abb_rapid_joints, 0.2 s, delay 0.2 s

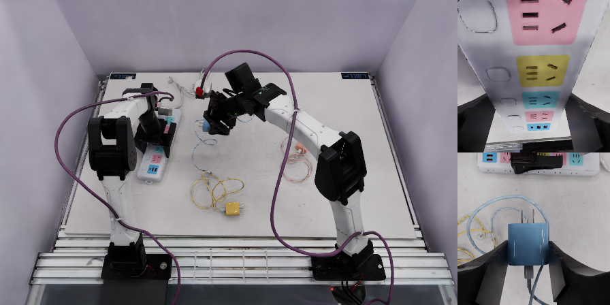R joints 38 120 112 -38 -33 -31, 381 87 198, 13 78 -61, 99 -15 3, 43. L joints -1 129 100 -63 2 9, 391 298 23, -3 -5 -100, -16 -99 5, 80. Camera -179 11 962, 52 3 -86, 1 -100 -3
T_ROB_R: MoveAbsJ [37.6,120.4,111.8,-37.5,-32.9,-30.7], vmax, fine, tool0;
T_ROB_R: g_MoveTo 43.1;
T_ROB_L: MoveAbsJ [-0.5,129.2,100.4,-62.5,2.5,8.8], vmax, fine, tool0;
T_ROB_L: g_MoveTo 80.1;

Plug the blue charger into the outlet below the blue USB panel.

T_ROB_R: MoveAbsJ [42.4,131.8,120.2,-38.2,-38.2,-34.7], vmax, fine, tool0;
T_ROB_R: g_MoveTo 0.0;
T_ROB_L: MoveAbsJ [4.1,122.7,92.1,-59.1,1.6,1.6], vmax, fine, tool0;
T_ROB_L: g_MoveTo 62.6;
